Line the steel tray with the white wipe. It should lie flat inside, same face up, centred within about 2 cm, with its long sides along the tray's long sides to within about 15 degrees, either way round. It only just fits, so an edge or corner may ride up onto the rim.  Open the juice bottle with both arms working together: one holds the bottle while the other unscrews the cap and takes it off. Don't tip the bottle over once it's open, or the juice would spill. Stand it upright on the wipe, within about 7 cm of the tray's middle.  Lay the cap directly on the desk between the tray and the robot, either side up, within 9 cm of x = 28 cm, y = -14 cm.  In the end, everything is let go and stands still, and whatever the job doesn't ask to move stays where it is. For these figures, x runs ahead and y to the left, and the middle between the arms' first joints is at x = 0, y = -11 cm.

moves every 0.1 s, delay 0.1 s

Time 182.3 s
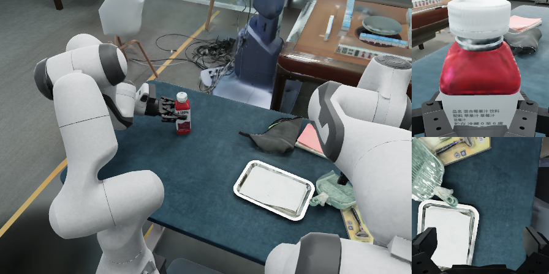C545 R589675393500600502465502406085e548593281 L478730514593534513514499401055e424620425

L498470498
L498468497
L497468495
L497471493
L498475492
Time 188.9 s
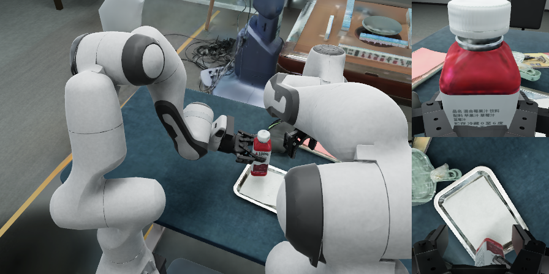C545 R569684420503600499410502457064e549585306 L551720448595531491491498400055e453599407

R485509533501516502500 L517510472501499504490
R488507527501512502500 L511510478501499504490
R490506525501511502500 L508511481501499504490
R492505522501510501500 L506512484500498504490
R492504521501509501500 L506513486500498504490
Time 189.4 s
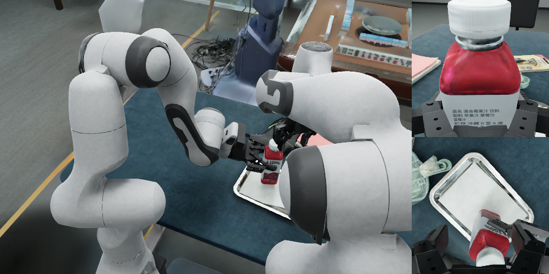C545 R564687427502600499404501472064e551585314 L558720439594532489489499401055e456599406

R493504520501508501500 L505513487500498504490
R495504517501506501500 L503512490500498504490
R496504517500505500500 L502512491500498503490
R497504516500505500500 L502512492500498503490
R496504517501505500500 L503512491500498503490
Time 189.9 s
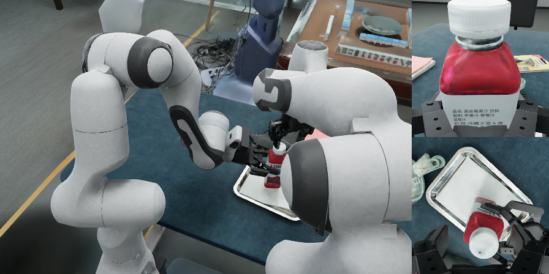C545 R562687430501600499402501480064e552585317 L561722436594532488488499401055e458600407

R497504517501505500500 L504511491500498503490
R497504516501505500500 L504511492500498504490
R498503514501504499500 L502510494500498504490
R500502513 L501509496500498504490
R501502512 L500509498501498504490
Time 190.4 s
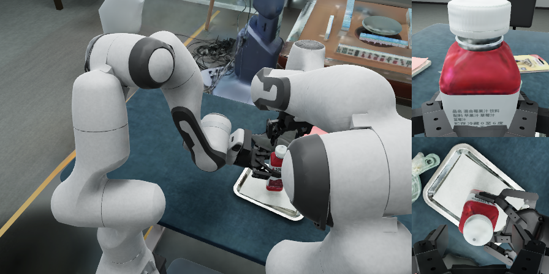C545 R561688432500600499401500485064e553585319 L562723434594532488488499401055e459600407

R502502511 L499509499501498504490
R502502511 L499509499500498503490
R501502510 L500508499500498503490
R500502507 L500507499500498503490
R500501504 L500505499
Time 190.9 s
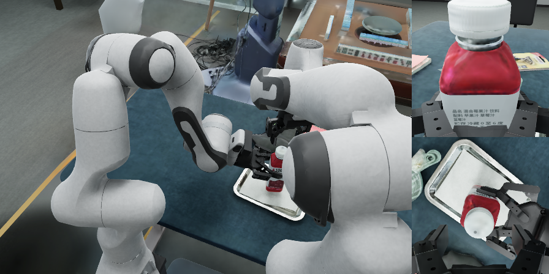C545 R561688434501600500401501486064e553585320 L562724434594534489488499401055e459600407

L499503500
L498501501
R500499498 L498500502
R500499498 L498499502
R500499498
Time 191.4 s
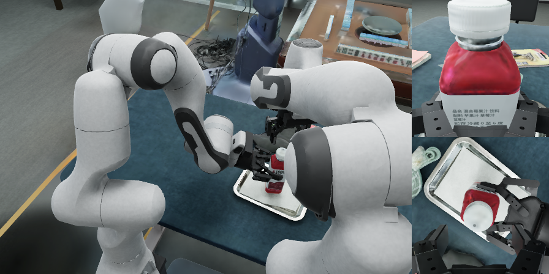C545 R561689435501600499401501486064e554585322 L562725433593535490489499401055e460600407

R500499498
R500499498
R500499498
R500499498
R500499498
R500499498
R500499498
R500499498
R501499498
R501499498
R500499498
R500499498
R500500498
R500500497
R500501497
